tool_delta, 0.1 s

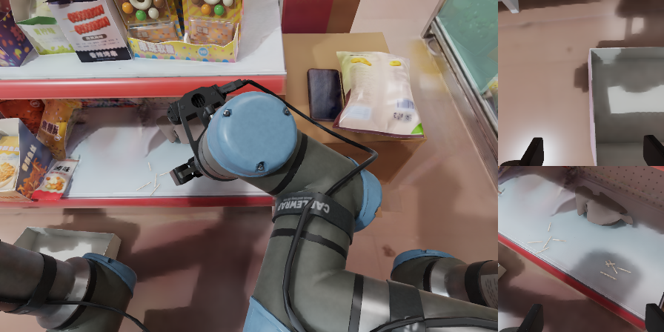R -83 470 290, -28 85 45, 85 0 52, 88. L -733 819 199, 2 98 21, 100 0 -8, 88. Camera 945, -1 86 51, 100 1 0

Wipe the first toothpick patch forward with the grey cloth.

R508485532502501497500 L500500500500500500500
